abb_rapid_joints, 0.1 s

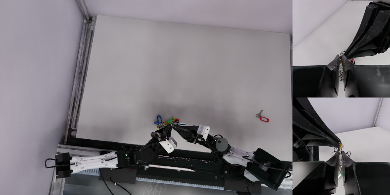R joints 60 91 20 84 -11 4, 171 57 197, 31 92 23, 95 -31 -2, 1. L joints -77 33 21 4 -36 16, 163 89 220, 76 -65 -10, -64 -70 -33, 3. Camera 11 173 1369, 23 3 -97, 11 -99 0
T_ROB_R: MoveAbsJ [59.5,90.9,20.1,84.0,-11.0,3.7], vmax, fine, tool0;
T_ROB_R: g_MoveTo 1.2;
T_ROB_L: MoveAbsJ [-76.6,33.0,21.3,4.4,-35.8,15.5], vmax, fine, tool0;
T_ROB_L: g_MoveTo 3.5;

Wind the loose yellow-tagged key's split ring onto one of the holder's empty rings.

T_ROB_R: g_MoveTo 0.0;
T_ROB_L: MoveAbsJ [-76.0,31.9,19.4,6.7,-34.4,17.5], vmax, fine, tool0;
T_ROB_L: g_MoveTo 0.0;
